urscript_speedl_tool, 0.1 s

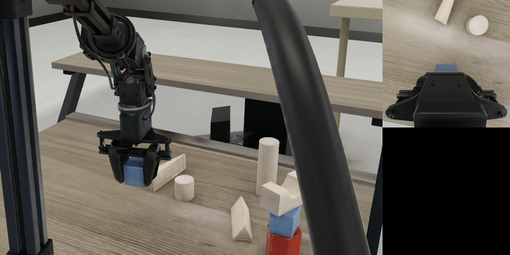R -75 305 567, 0 100 1, 97 0 -23, 29. Camera 378, 0 39 92, 100 0 0

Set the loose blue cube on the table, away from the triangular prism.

speedl(in_tool([0.060, -0.104, 0.015, 0.00, 0.00, -0.34]), a=5)
rq_move(255)
